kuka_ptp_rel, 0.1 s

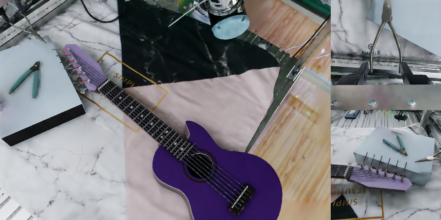R joints -44 -67 72 -95 -90 -138, 548 -370 138, 0 0 -100, 100 8 0, 48. Camera 795 335 758, -40 -24 -88, -61 79 6

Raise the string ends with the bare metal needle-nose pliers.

PTP_REL {A1 0.01, A2 0.06, A3 -0.13, A4 0.08, A5 0.01, A6 0.02}
GRIP(25.0)
